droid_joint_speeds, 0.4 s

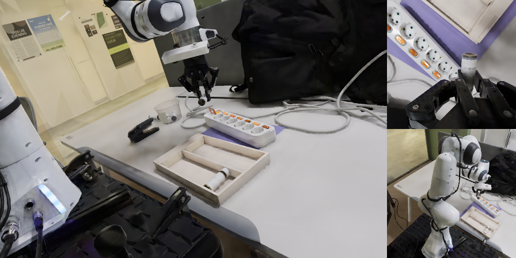R joints -2 20 0 -130 0 148 -31, 526 -20 132, -4 -2 -100, -48 88 0, 24. Camera -19 -620 373, 56 73 -38, 68 -67 -29

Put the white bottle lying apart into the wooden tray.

[-0.52, -0.15, 0.00, -0.25, 0.04, 0.10, -0.89, 1.00]
